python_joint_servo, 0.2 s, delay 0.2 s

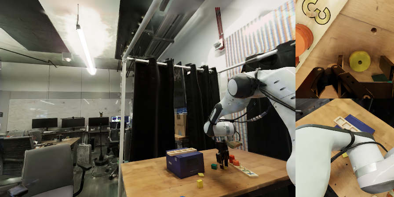R joints -24 24 -7 -112 4 135 -44, 531 -310 16, -2 1 -100, -19 98 1, 60. Camera -67 520 395, 90 -41 14, -41 -91 -4
arm.servo_j([-0.418, 0.413, -0.118, -1.952, 0.066, 2.354, -0.773])
arm.gripper.move(0.060)

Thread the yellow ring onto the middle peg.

arm.servo_j([-0.424, 0.430, -0.111, -1.950, 0.080, 2.388, -0.784])
